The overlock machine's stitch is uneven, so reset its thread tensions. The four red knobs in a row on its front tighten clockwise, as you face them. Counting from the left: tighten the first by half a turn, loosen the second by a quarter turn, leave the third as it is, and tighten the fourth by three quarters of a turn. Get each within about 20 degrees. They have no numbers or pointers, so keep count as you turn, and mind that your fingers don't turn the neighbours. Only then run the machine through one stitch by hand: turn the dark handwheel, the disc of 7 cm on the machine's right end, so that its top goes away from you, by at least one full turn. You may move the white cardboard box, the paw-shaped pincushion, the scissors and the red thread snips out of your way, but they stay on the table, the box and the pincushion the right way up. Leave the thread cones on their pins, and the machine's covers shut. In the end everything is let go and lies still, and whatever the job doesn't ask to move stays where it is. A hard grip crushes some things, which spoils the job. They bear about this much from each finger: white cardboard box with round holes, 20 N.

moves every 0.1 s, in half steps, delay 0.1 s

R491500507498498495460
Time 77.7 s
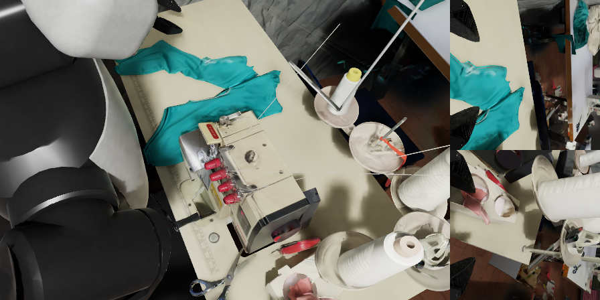C559 R552666254550560562577501436092e438644233 L472666459582557507512496401093e388654384

R482498516497496488460
R474500519496496485460
R474502519495496487463e442466499
R478502515496496489477e448456480
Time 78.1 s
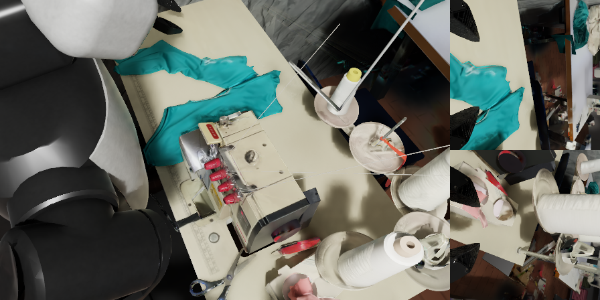C559 R549665257556556561578490438046e432642236 L472666459582557507512496401093e388654384

R472506514495494491486
R475502518497494488495
R474502519497496488500e447440475
R471506518496496489500e451432468
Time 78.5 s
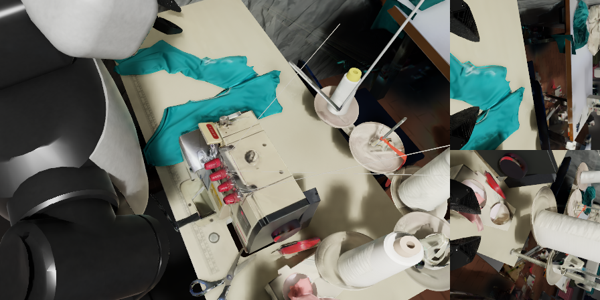C559 R545665260559552562579481441033e422634233 L472666459582557507512496401093e388654384

R471508516495494491500
R473506517495494491500
R478504517496496489500e471448481
R472506519496496489500e473442477
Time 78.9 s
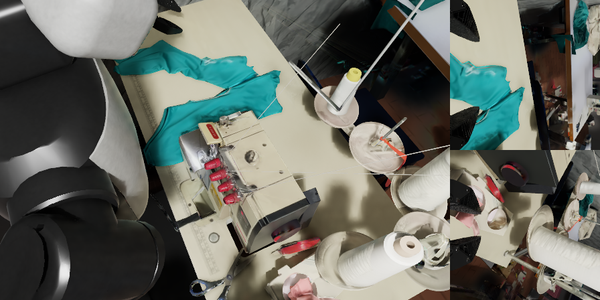C559 R541664264561549562578471445033e415624230 L472666459582557507512496401093e388654384

R470506520496494489500
R474506515496496489500
R479504513496498489500e487458486
R474506515496496489500e488456482
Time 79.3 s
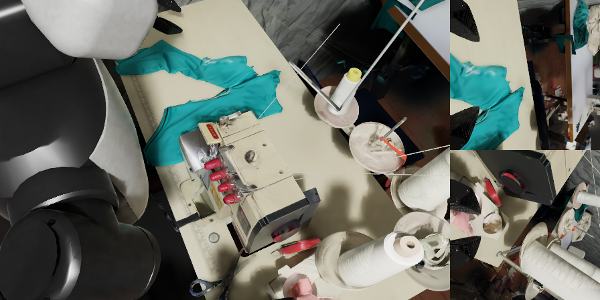C559 R537664267564545562577463448033e411617229 L472666459582557507512496401093e388654384

R470506520496494489500
R472506519496496489500
R478504515496496489500e496466483
R478504515496496489500e501462477
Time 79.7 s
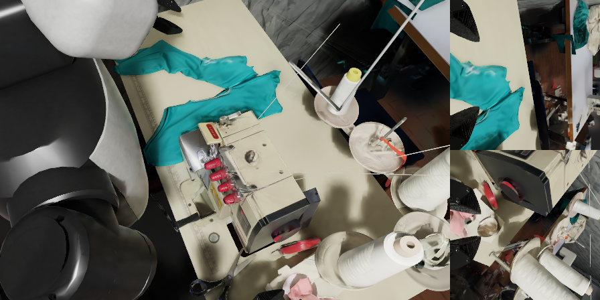C559 R532664270566541563575454452033e409611228 L472666459582557507512496401093e388654384

R473506517496494489500
R472504519497494488500
R476504516497496488500e499474487
R481504514496498489500e507464473
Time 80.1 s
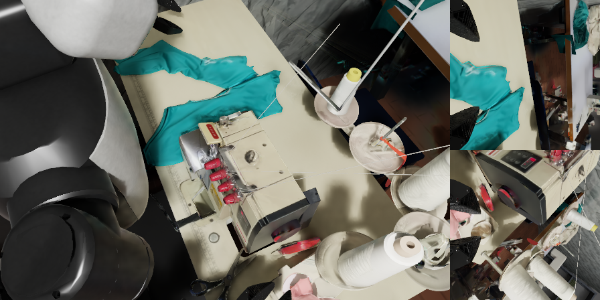C559 R528664274568536564571445456033e408606226 L472666459582557507512496401093e388654384

R475506518495494491500
R474502519497494488500
R476502516497496488500e503480488
R478502517497498488500e509474480
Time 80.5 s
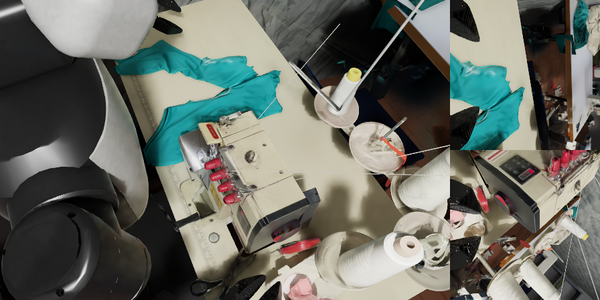C559 R524663278569531565566436460033e408602224 L472666459582557507512496401093e388654384

R475502518496496489500
R478502517496496489500
R480502515497496488500e508484486
R480500517497496486500e515480476
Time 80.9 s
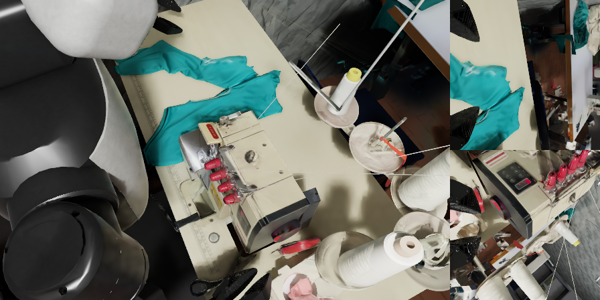C559 R520663281570527566561430464033e408599223 L472666459582557507512496401093e388654384

R472504520495492487500
R478502517496494489500
R483500514496498489500e507486488
R483498519497498488500e512484481
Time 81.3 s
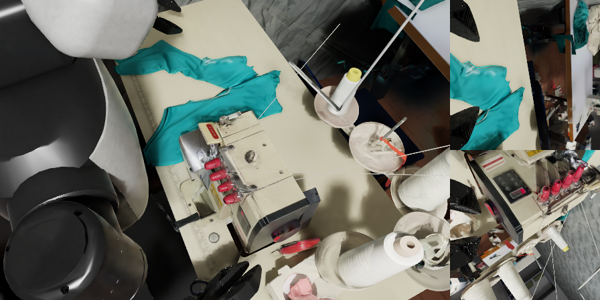C559 R516663284570523568555423469033e409598221 L472666459582557507512496401093e388654384

R474500526497492488500
R476500525496494485500
R485500515497498488500e512490483
R487498516498498488500e520486474
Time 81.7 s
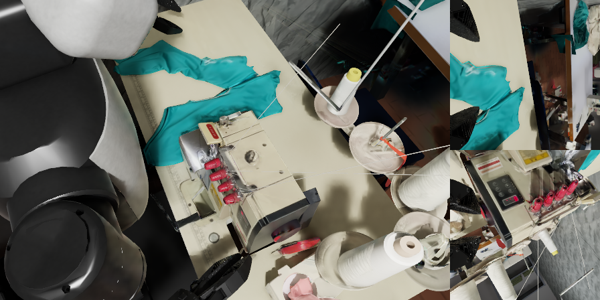C559 R512663288571517569546416473033e410596219 L472666459582557507512496401093e388654384

R477500527497492488500
R479500528495494487500
R483498523496496485500e513496486
R488496517498498488500e525490472
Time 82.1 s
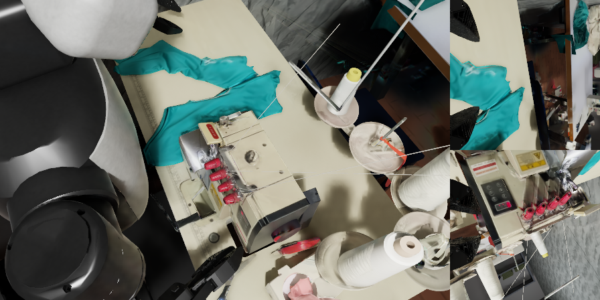C559 R508663292569513571540411478033e412596218 L472666459582557507512496401093e388654384

R482498523498494490500
R483498525497494488500
R485498526496494485500e513506490
R485498526496496483500e518504484
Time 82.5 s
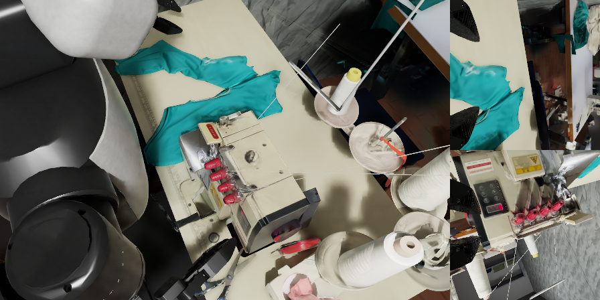C559 R505663297568508573531406482033e414596215 L472666459582557507512496401093e388654384

R483496523498496490500
R488498523498496490500
R488498523497494486500e511512494
R487500525497496486500e515514491
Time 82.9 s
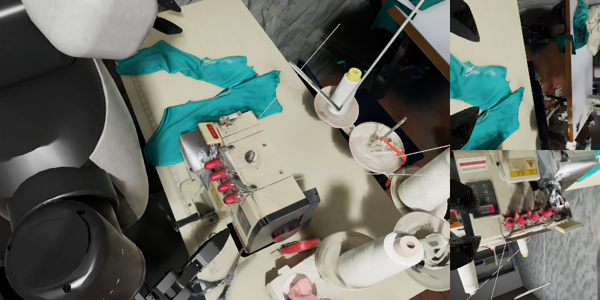C559 R502663301566505575523404485033e416597214 L472666459582557507512496401093e388654384

R484500528496494485500
R489498521498496490500
R492500518498498490500
R490500524496496485500e511516496
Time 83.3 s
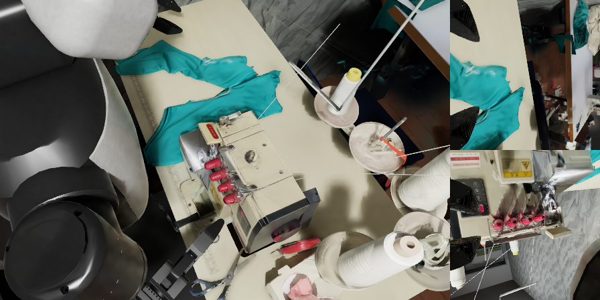C559 R500663305564501577515402489033e417599213 L472666459582557507512496401093e388654384

R488500528496496485500e514518493
R483500530497494486500
R489500521498496490500
R493500521498498490500
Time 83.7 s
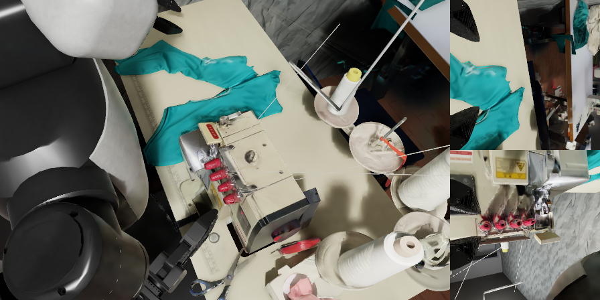C559 R497663310561497579505400492033e418602213 L472666459582557507512496401093e388654384

R490500524497496488500
R488500528498496488500e512518498
R491500527498498488500e515518496
R486500529498496490500
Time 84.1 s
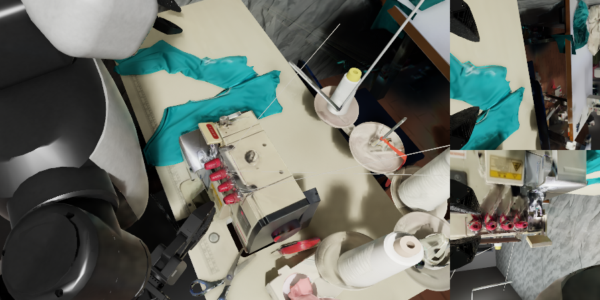C559 R495663316559493581495400495033e418606215 L472666459582557507512496401093e388654384

R486500527498496490500
R490500524498496490500
R492500523498496490500e509516499
R493500521498498490500e512514497
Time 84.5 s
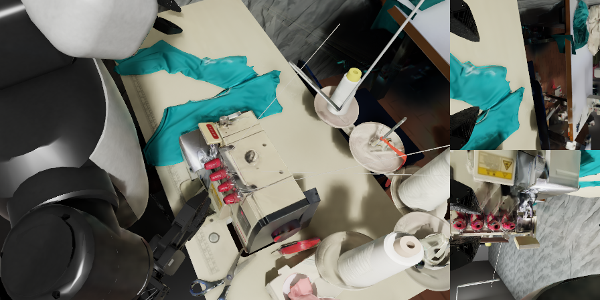C559 R493663320556492583489401497033e418609215 L472666459582557507512496401093e388654384

R489500521497498492500
R489500519498498495500
R494500513500498496500
R497500512
